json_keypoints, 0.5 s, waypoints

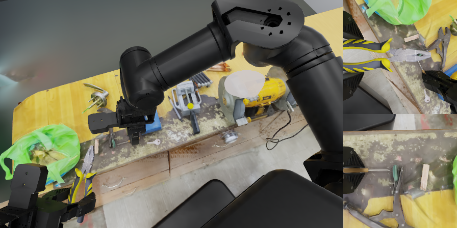R 436 32 18, 6 18 -98, 95 -32 0, 8. L 335 235 129, 24 -24 -94, -71 -70 0, 59. Camera 167 49 701, 36 -25 -90, -57 -82 0
{"right": {"points": [428.8, 9.9, 135.6, 422.5, 36.1, 17.8, 449.2, 27.0, 17.7]}, "left": {"points": [306.0, 264.4, 241.8, 307.1, 207.4, 129.1, 363.3, 262.6, 129.3]}}

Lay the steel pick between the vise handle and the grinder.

{"right": {"points": [419.1, -2.9, 216.8, 425.9, 36.4, 103.2, 444.2, 28.5, 103.3]}, "left": {"points": [314.1, 230.8, 219.6, 325.4, 181.8, 106.9, 364.2, 225.3, 106.9]}}
